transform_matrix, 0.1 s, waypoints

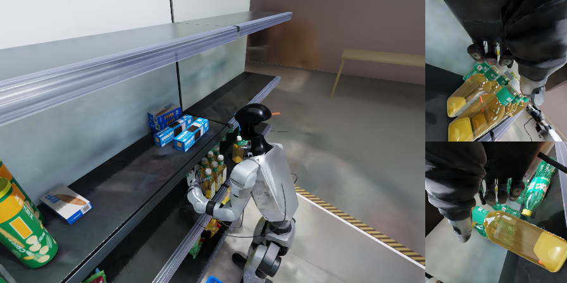R 269 -344 148, 86 50 -6, -50 84 -21, 62, tips -12 -55 142, -11 -144 140, 8 -81 91, 20 -85 88, 33 -89 77. L 259 61 194, -23 -75 -61, 90 -40 16, 62, tips -44 76 112, -36 161 108, -15 99 72, 1 101 74, 16 98 65. Camera -249 661 953, 49 -66 -57, -80 -60 0
right matrix: 0.055 -0.502 0.863 0.269 -0.211 0.839 0.501 -0.344 -0.976 -0.209 -0.060 0.148; gripper: 0.062; thumb: -0.012 -0.055 0.142; index: -0.011 -0.144 0.140; middle: 0.008 -0.081 0.091; ring: 0.020 -0.085 0.088; little: 0.033 -0.089 0.077
left matrix: 0.369 0.901 -0.230 0.259 0.517 -0.404 -0.755 0.061 -0.773 0.159 -0.615 0.194; gripper: 0.062; thumb: -0.044 0.076 0.112; index: -0.036 0.161 0.108; middle: -0.015 0.099 0.072; ring: 0.001 0.101 0.074; little: 0.016 0.098 0.065

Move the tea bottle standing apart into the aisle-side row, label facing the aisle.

right matrix: -0.007 -0.676 0.737 0.268 -0.172 0.727 0.665 -0.362 -0.985 -0.122 -0.121 0.164; gripper: 0.065
left matrix: 0.380 0.901 -0.209 0.256 0.507 -0.392 -0.768 0.072 -0.774 0.186 -0.605 0.205; gripper: 0.065; thumb: -0.044 0.077 0.112
